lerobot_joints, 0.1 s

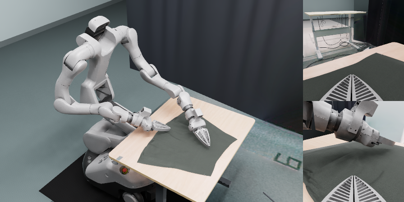R joints -98 -17 -10 -130 3 -30 19, 337 -28 34, 76 53 -38, 57 -82 0, 0. L joints 47 7 23 -74 -9 25 -16, 604 -39 36, 76 -53 -38, -57 -82 1, 0. Base. Camera 998 -1315 1227, -43 71 -56, 86 52 0
{"right_j1.pos": -98.3, "right_j2.pos": -16.9, "right_j3.pos": -9.6, "right_j4.pos": -130.1, "right_j5.pos": 2.8, "right_j6.pos": -29.9, "right_j7.pos": 19.2, "right_grip.pos": 0, "left_j1.pos": 46.7, "left_j2.pos": 6.9, "left_j3.pos": 23.1, "left_j4.pos": -73.6, "left_j5.pos": -9.1, "left_j6.pos": 24.5, "left_j7.pos": -16.4, "left_grip.pos": 0, "forward.pos": 0.0, "left.pos": 0.0, "turn_left.pos": 0.0}

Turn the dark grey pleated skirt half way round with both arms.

{"right_j1.pos": -98.0, "right_j2.pos": -16.7, "right_j3.pos": -10.1, "right_j4.pos": -128.7, "right_j5.pos": 2.6, "right_j6.pos": -28.9, "right_j7.pos": 19.0, "right_grip.pos": 0, "left_j1.pos": 45.3, "left_j2.pos": 5.9, "left_j3.pos": 23.5, "left_j4.pos": -69.5, "left_j5.pos": -8.8, "left_j6.pos": 22.1, "left_j7.pos": -16.4, "left_grip.pos": 0, "forward.pos": -0.2, "left.pos": 0.3, "turn_left.pos": 0.0}
